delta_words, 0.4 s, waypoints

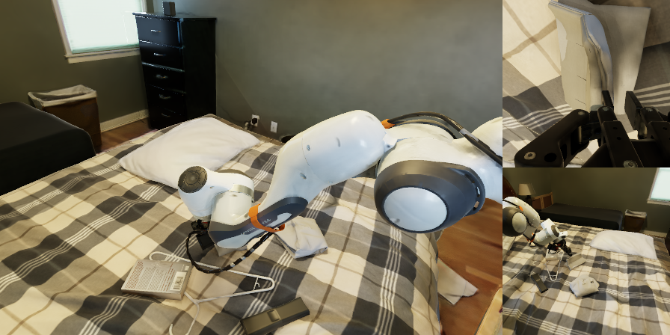R -82 640 675, 9 87 48, -86 31 -40, 20. Camera 724, 3 52 86, 100 -6 0

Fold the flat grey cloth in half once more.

R left 19 up 20 away 3 tipleft 2 open 30
